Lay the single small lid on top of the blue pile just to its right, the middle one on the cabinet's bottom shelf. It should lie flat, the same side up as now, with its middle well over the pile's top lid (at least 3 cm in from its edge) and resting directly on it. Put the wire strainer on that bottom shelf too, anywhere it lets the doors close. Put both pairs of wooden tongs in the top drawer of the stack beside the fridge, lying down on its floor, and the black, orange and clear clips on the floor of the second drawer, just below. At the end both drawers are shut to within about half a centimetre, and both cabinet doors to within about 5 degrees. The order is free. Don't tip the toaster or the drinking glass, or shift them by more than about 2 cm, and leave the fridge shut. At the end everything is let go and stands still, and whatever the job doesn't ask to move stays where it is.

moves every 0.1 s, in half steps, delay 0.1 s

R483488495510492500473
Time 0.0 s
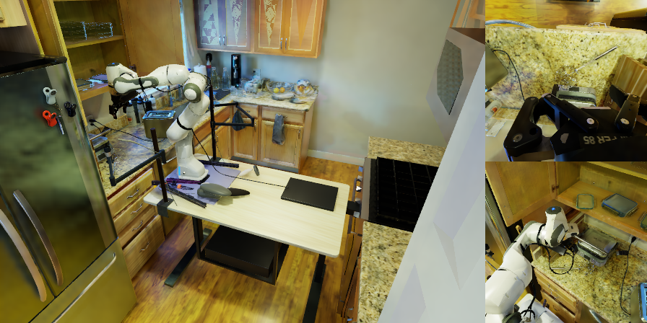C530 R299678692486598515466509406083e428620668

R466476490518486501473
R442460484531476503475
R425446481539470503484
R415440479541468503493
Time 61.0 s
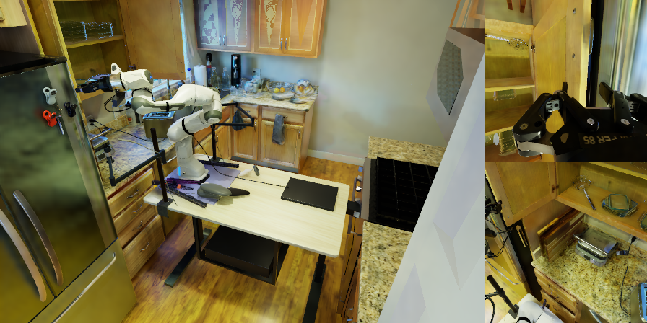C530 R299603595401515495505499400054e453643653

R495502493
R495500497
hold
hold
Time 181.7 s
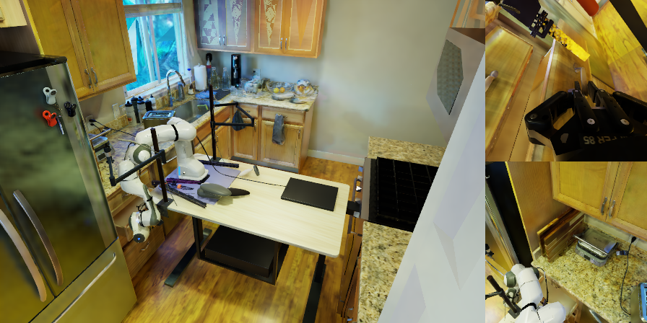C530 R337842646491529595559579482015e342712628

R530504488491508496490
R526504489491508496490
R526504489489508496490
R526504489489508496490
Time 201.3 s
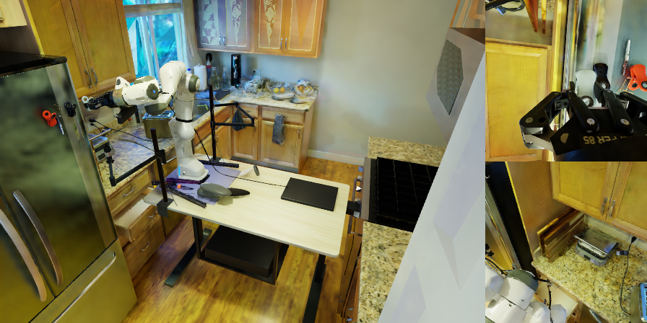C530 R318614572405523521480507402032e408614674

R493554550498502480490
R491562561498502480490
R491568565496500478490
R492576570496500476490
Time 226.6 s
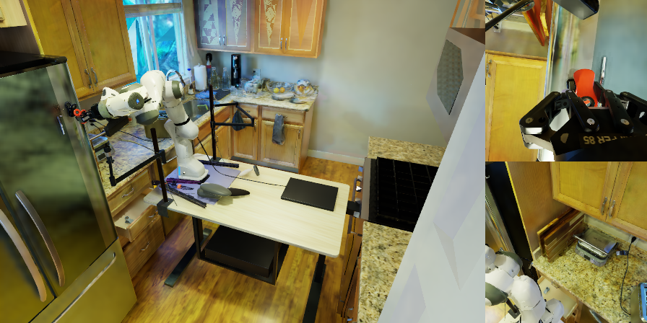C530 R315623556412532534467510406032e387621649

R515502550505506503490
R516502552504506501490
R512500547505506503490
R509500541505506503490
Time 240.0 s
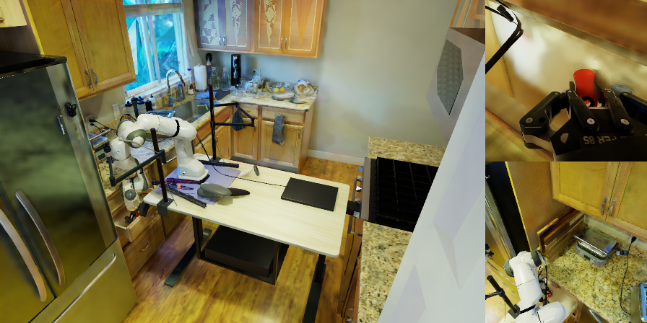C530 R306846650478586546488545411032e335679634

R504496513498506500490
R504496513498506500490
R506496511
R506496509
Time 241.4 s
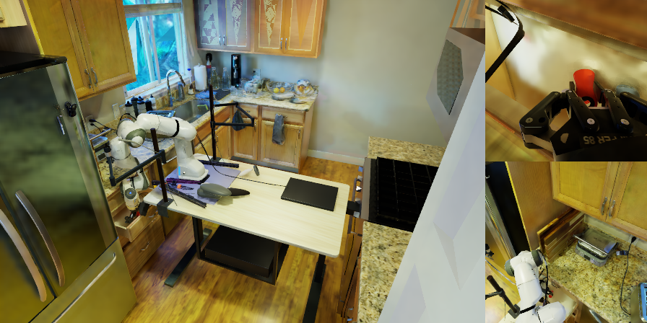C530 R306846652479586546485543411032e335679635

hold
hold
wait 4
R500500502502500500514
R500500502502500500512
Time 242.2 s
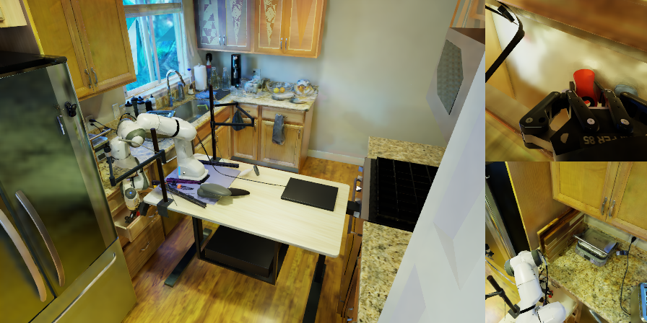C530 R306846652479586546485543411032e335678635

R500500502502500500512
R500500502502500500508
hold
hold
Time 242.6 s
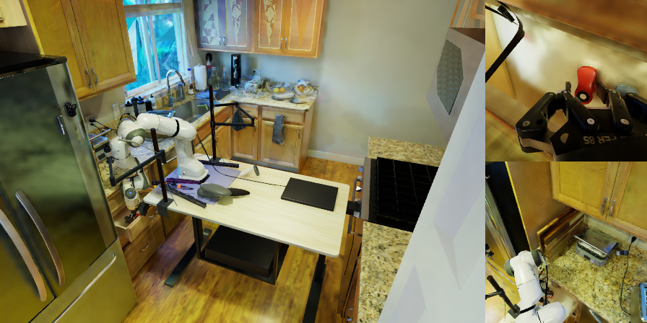C530 R306846652479586546485544411044e335678635

hold
hold
hold
hold
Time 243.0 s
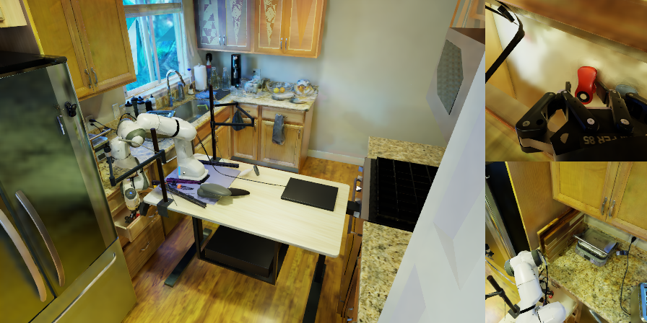C530 R306846652479586546485544412045e335678635

hold
R493466485
R488432470500498502500
R470428448503494506500
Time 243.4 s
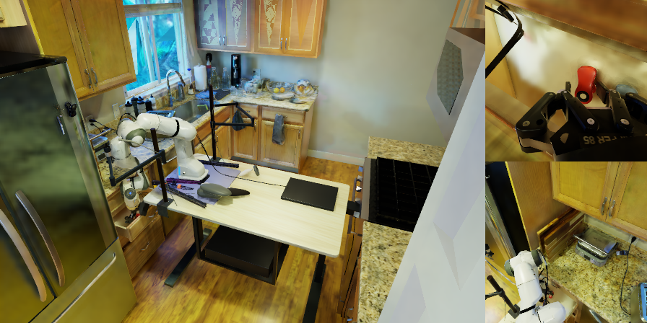C530 R306845651479586547485545412045e335677635

R458434434506492511500
R448448428508488513500
R461470444508490511500
R461474442506492511500
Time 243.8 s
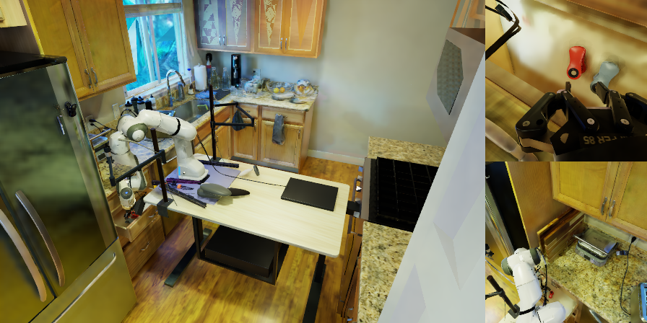C530 R300835642473583548486546412045e338670634

R458472438504492511500
R453464429502492512500
R459470442502494510500
R476436443493498505500
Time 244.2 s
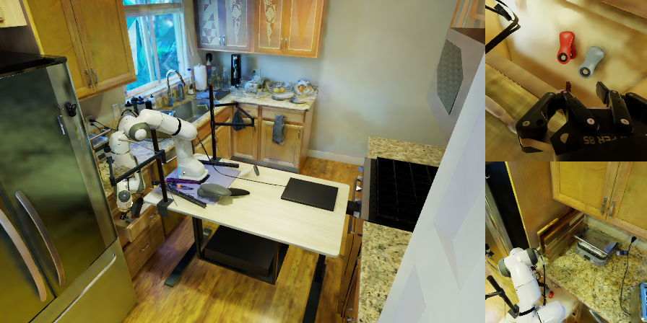C530 R295831634467581549488548413045e341668632

R490404445486502501500
R505368450479508496500
R521340458474512490500
R533326470472514489500
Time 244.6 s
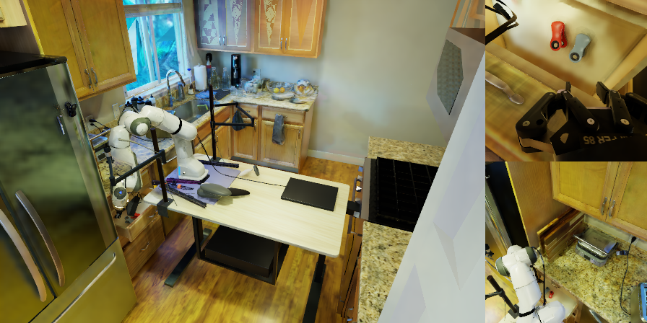C530 R293820624467583545486543411045e344659634

R539322479469514487500
R538322487470512489500e564350620
R535326490470512491500
R524326496475512496500
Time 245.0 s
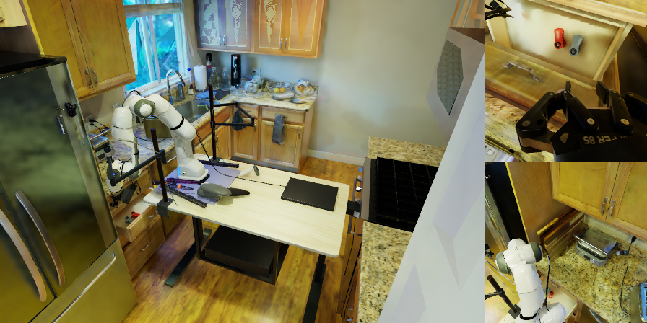C530 R297795619475590537481533407045e351639647

R514326499478510500500
R503326504484510503500
R494324509487508506500
R482326513492508510500
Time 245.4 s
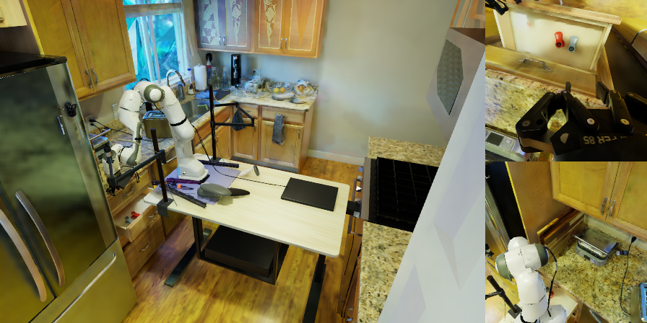C530 R298771618478593529477523406045e364624661

R474326515494508513500
R468328516497508515500
R468330514499506516500
R469330510499504518500
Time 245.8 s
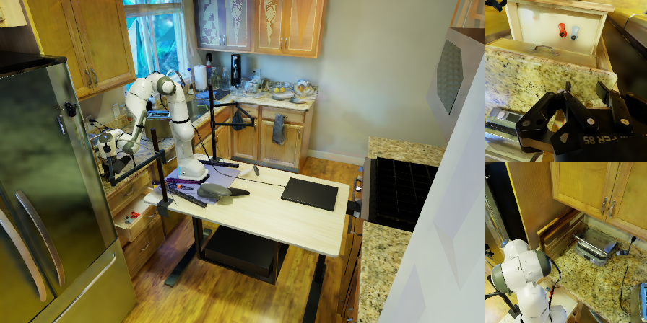C530 R295746620475593528472520406045e379616670

R472328503499502518500
R479326496502500520500
R486324488502500522500
R498326480502496524500
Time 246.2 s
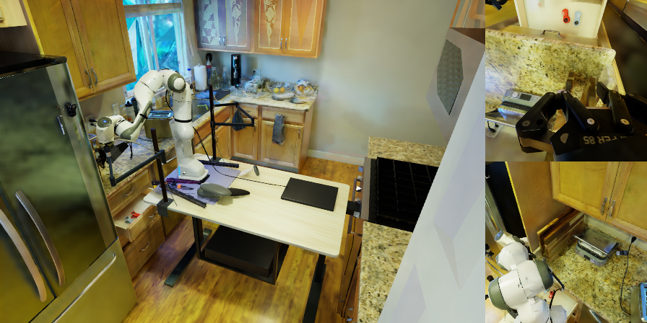C530 R292726622468590529470519407045e391613677

R508326474500494524500
R521328468503492526500
R527330467503490526500
R533332459503488530500
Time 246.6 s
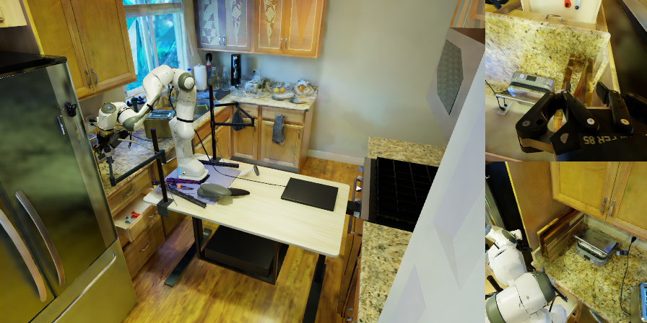C530 R295699619456585530471518406045e405613683

R533332457504488532500
R532332454506488533500
R530332450506488535500
R528334440504490536500
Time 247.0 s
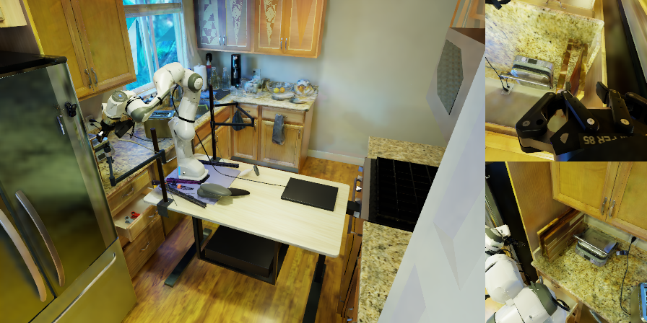C530 R303676613444578529475517405045e414614688

R528336432505492538500
R527340422503496540500
R525344412502498542500
R520352397496500547500
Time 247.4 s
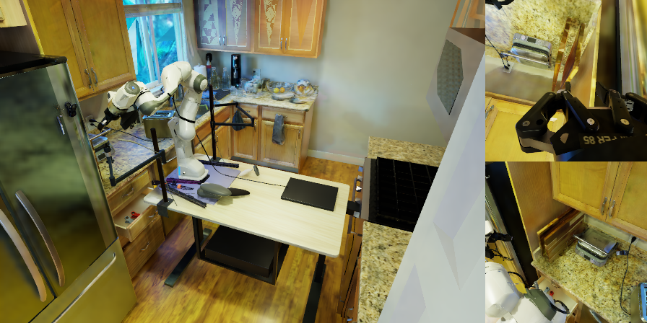C530 R311654605430565528478518404045e419615690

R513360382495500550500
R502370367493498552500
R494378355491496552500
R482414387490498536500
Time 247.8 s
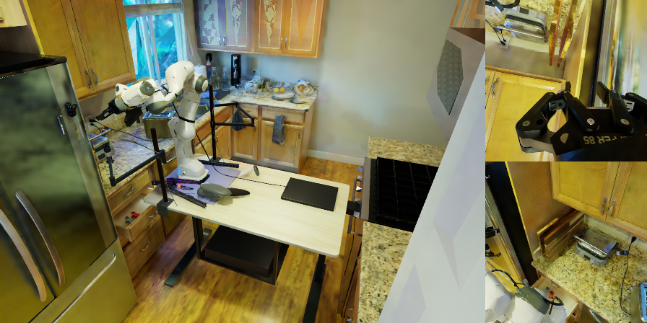C530 R318635592415545527477514404045e418615685

R476420380488498537500
R473414371487496541500
R474422379486496537500
R475442395485496527500
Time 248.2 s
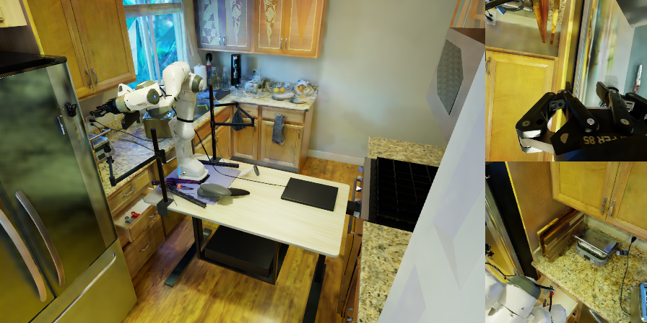C530 R319624577407526525477511403045e412614677

R471460420485496517500
R471464438484498513500
R473468450486498511500
R476470456486498511500
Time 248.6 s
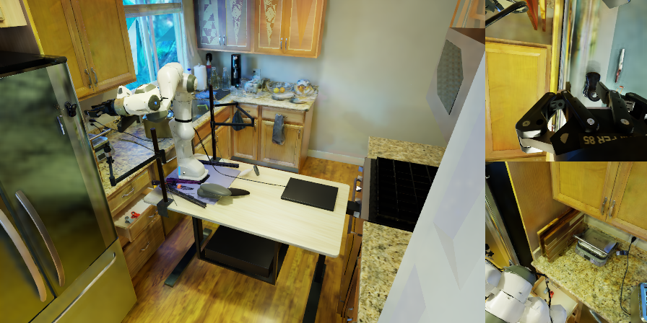C530 R319619568404518523478507403045e404614670

R478474459488498510500
R478474459488498510500
R478476459487496508500
R479480463487496506500
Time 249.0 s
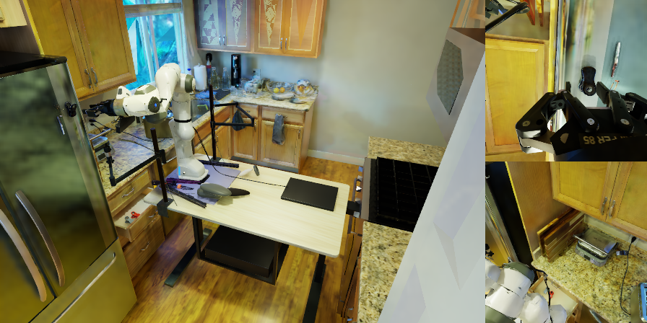C530 R319617565403514522478506403045e401614668

R478482469487498504500
R479484475489498504500
R481486475489498504500
R482486477489498504500
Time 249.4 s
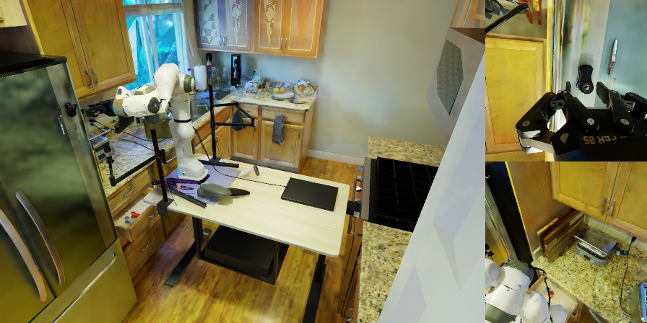C530 R319617564403513522479505402045e400614667

R482486477489498504500
R482490481490498502500
R487494486494498499500
R494498491
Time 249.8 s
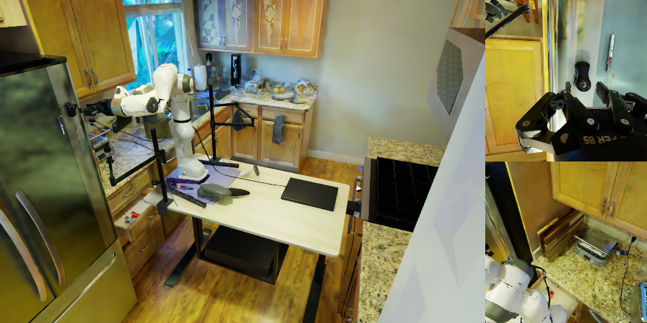C530 R317615562403512521479501402045e398614666

R499498494
R504498497
R504498499
hold
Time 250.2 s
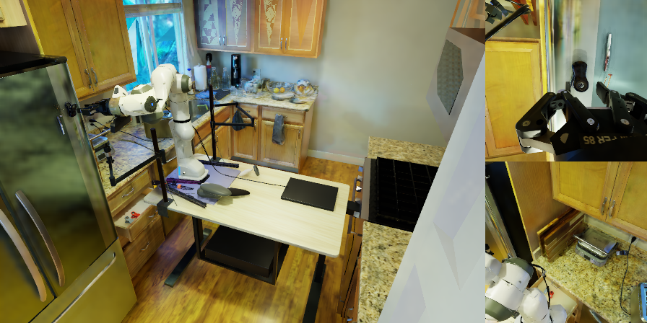C530 R316615561403513520480500402045e397615665

hold
hold
hold
hold
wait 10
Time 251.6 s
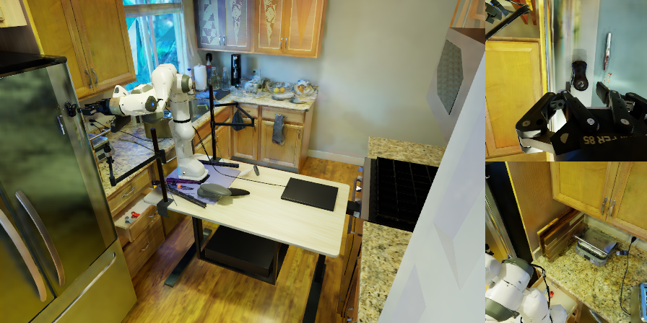C530 R316615561403513520480500402045e397615665

hold
hold
hold
hold
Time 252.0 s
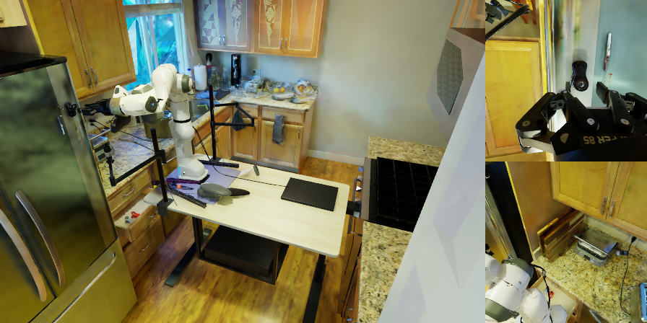C530 R316615561403512520480500402045e397615665

R472506505500506500500
R445510510500510500500
R429512513500512500500
R424514510500510500500
R432514504498506500500
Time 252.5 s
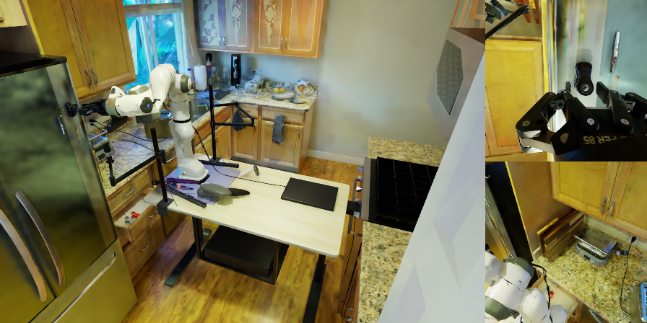C530 R310616563404512524476501403045e396615665

R439510501
R456502502
R471500497
R486500492
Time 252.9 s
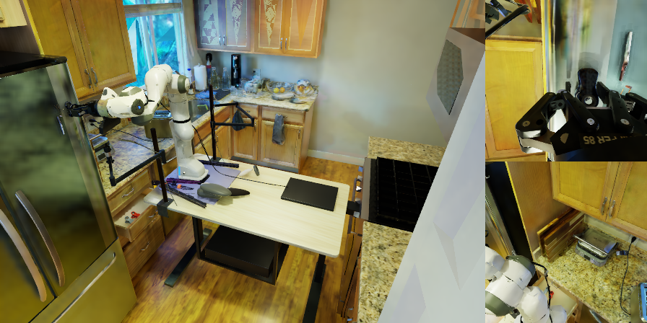C530 R302617565404512526474502403045e394615665

R496500489
R496500489496500501460
R496500489496500501460
R496500491496500501460
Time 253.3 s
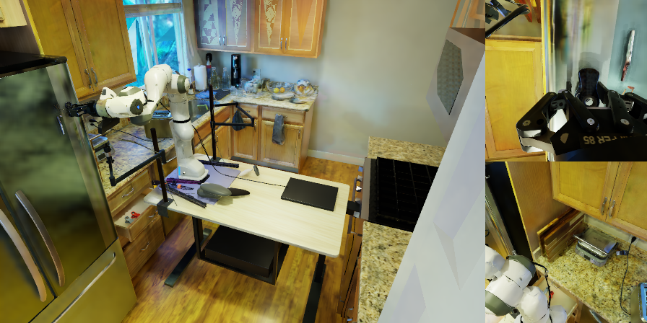C530 R301617565404512526474502403042e393615665

R497502492496500499466
R497502492498502498467
R497502494498502498467
R497502496
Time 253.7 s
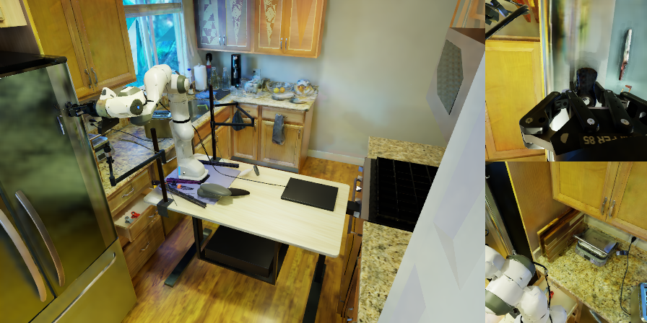C530 R301617564404512525475501403033e393615664

hold
hold
hold
R512500500
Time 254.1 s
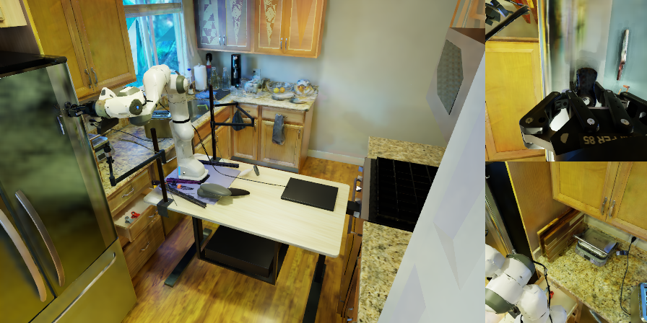C530 R301617564404512525475500403032e392615663

R524500496500504500490
R553502499501502494490
R581502496500500490490
R576502494498498490490
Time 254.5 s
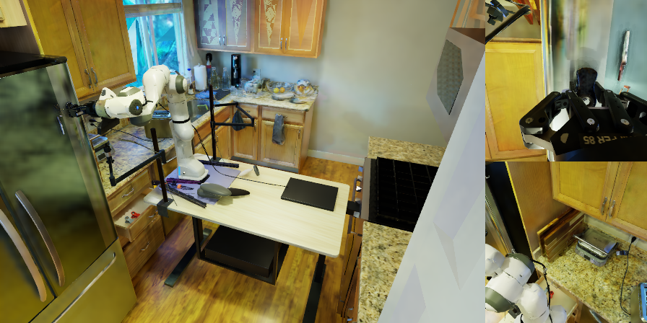C530 R303617564405513527473500404032e391616663

R574506525501500482490
R561510556504504475490
R553510578505506473490
R544502575506506479490
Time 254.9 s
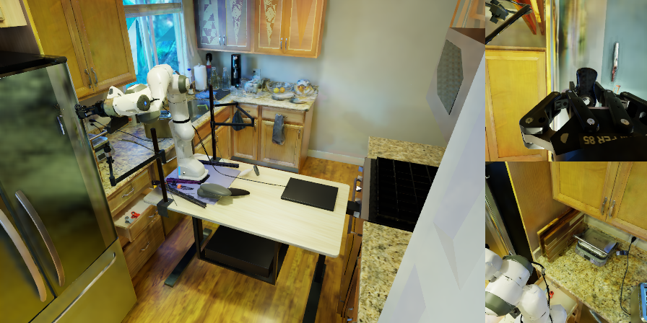C530 R313620564406522527473501404032e394615664

R538500574507504482490
R531504568508504486490
R526508562508502488490
R522508555508502488490
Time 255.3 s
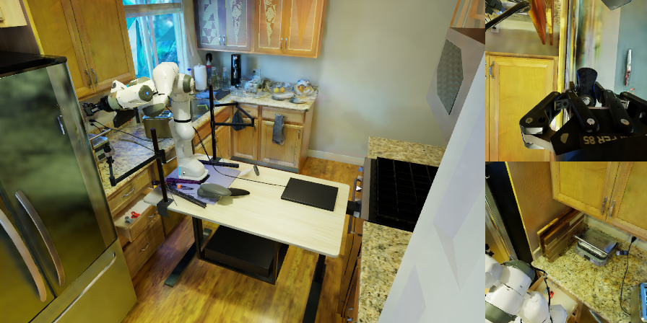C530 R318620572410531530470504405032e400614668

R519508549506500491490
R518506543506500491490
R517506540505498493490
R517504538505498493490
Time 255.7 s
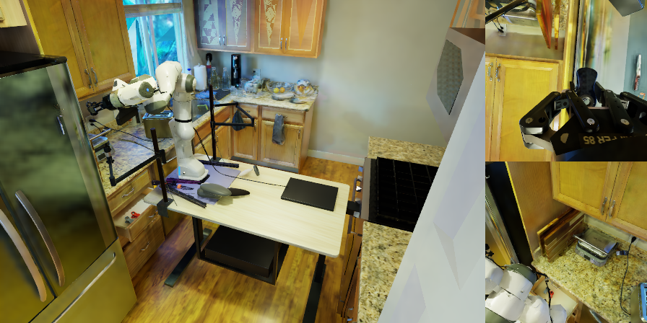C530 R320621577412535532469507405032e403614670

R517506536505498493490
R514504532505498493490
R511504525503496495490
R510504521
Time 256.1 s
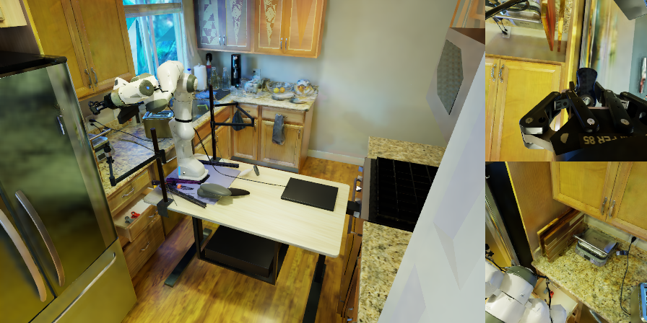C530 R321621579413537533468509406032e405614672

R509504517
R509504517
R509504515
R507500515
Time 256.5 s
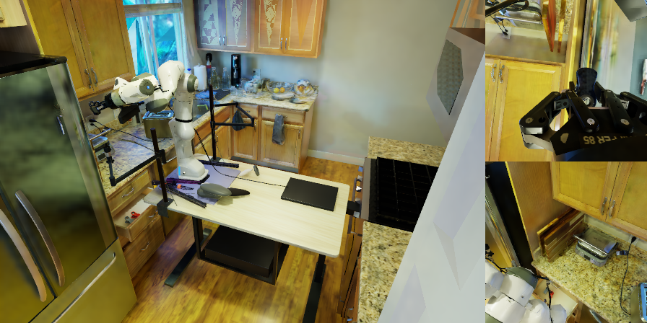C530 R321621580413538532469509406032e406614673

R506498511
R503498508
hold
hold
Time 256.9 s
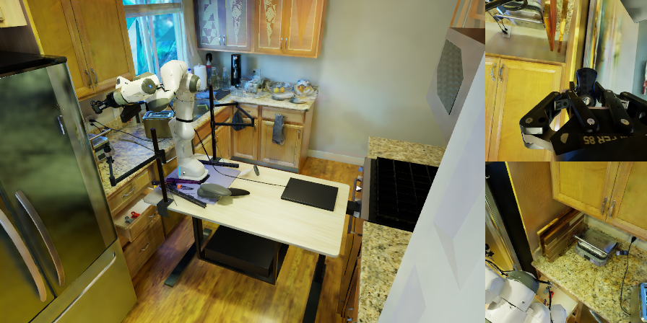C530 R322621582413537532470510405032e409614675

R497502496
R497502494
R499502494
R499502494
R499502494
R499502494
R499500494
R499500494
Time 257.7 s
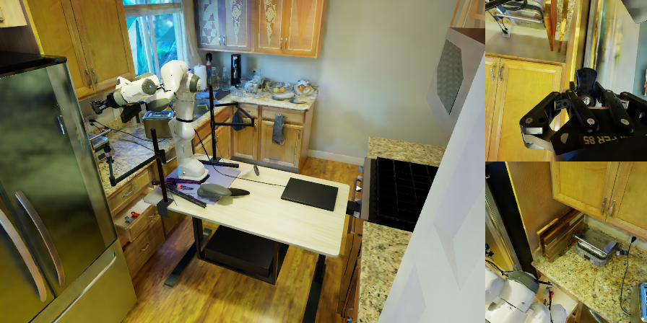C530 R322621582413537532470510405032e409614675

R499498496
R501496496
R502496498
R502496498
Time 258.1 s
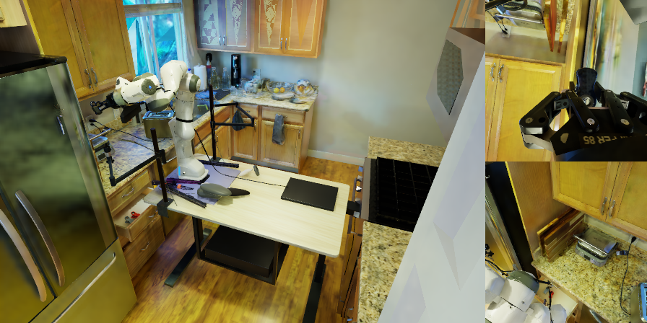C530 R322622582413538532470510405032e409614675

hold
hold
hold
hold
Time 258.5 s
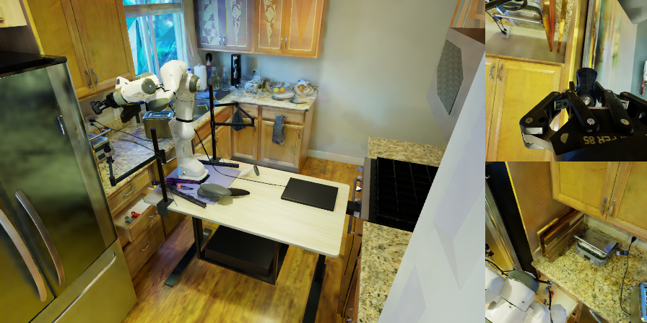C530 R322621581413538531470510405032e409614675

hold
R488518524503506493490
R478536547504508487490
R473544556503510483490
R468554569504510479490
R467558577506510479490
R468562583506508477490
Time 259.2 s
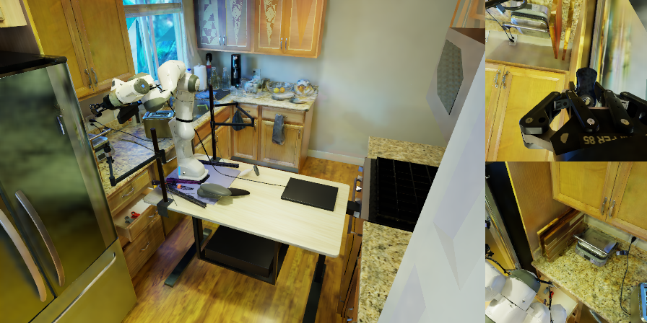C530 R317627587418545536466513407032e408613675

R476548569505504483490
R476552569503504483490
R476556569503504483490
R471564576503506481490
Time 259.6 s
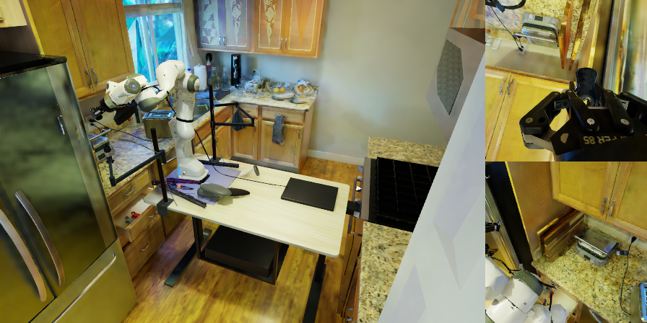C530 R313635596425552541463519409032e408613677

R475554565503504483490
R473558564501504484490
R471562564501504484490
R468570569501504484490
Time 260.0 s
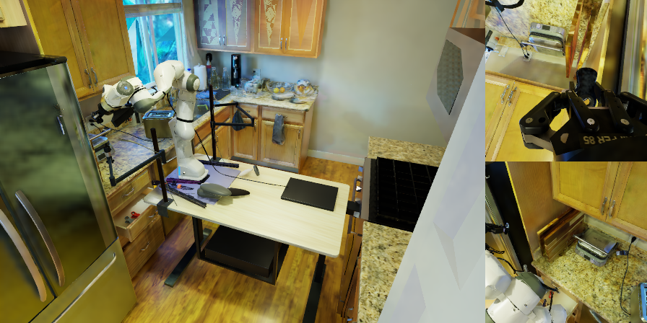C530 R308643603432557545461523411032e408613679

R475558562499502486490
R472562560499502486490
R472566560498504486490
R471574564498504486490
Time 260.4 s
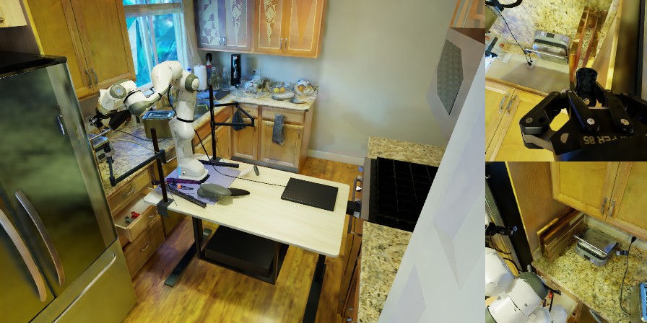C530 R303652610438562548459527413032e407613680

R475562555498504488490
R475566553498502488490
R472570550496502491490
R468580550496504489490
